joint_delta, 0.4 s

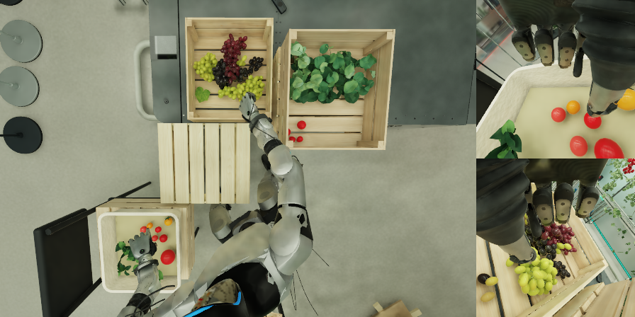R joints -51 -37 81 61 -39 14 -16, 339 -296 221, 6 -30 -95, 96 27 -3, 26, tips -21 72 140, -21 114 144, -20 81 88, -31 82 80, -48 89 77. L joints -12 97 -79 -13 19 32 34, 123 351 270, -13 18 -97, 99 -7 -15, 46, tips 4 63 143, 3 125 144, 11 84 89, 24 88 82, 39 94 78. Camera 252 -172 987, -8 6 -99, -56 -83 0

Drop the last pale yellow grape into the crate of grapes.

R497497499508508497499504t500501500i500500500r500500500 L500500500500500500500503t500501500l500500500
